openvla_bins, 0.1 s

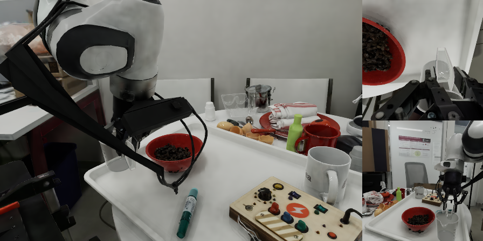R -126 68 592, -18 78 61, -78 27 -57, 27. Camera 403, -6 -92 -39

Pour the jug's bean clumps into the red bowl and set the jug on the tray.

128 131 129 128 128 128 0
